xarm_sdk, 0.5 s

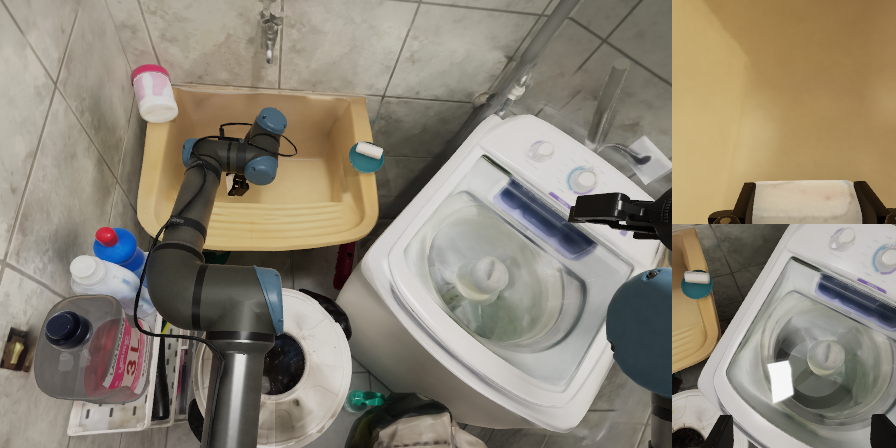R 607 -264 1310, 41 2 -91, 6 -100 0, 88. L 852 399 645, -19 38 -90, 90 43 -1, 66. Camera 285 91 1721, 45 -3 -89, 24 -96 15
right.set_servo_cartesian([607.0, -263.8, 1310.1, 179.8, -23.9, 3.3])
right.set_gripper_position(850)
left.set_servo_cartesian([851.5, 399.4, 644.6, -179.4, -25.2, 115.1])
left.set_gripper_position(644)

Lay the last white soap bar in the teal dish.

right.set_servo_cartesian([607.0, -263.9, 1310.3, 179.7, -24.0, 3.4])
left.set_servo_cartesian([852.4, 397.2, 665.8, -179.6, -25.2, 115.2])
left.set_gripper_position(248)
